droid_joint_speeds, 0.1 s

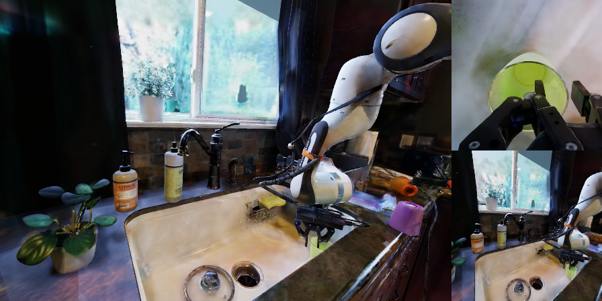R joints 19 40 -15 -136 38 170 26, 438 -43 -150, -7 -6 -100, 85 52 -9, 35. Camera 122 604 324, 81 -54 -20, -54 -84 7

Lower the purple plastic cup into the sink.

[0.40, -0.45, -0.47, -0.21, -0.18, -0.31, 0.15, 0.60]
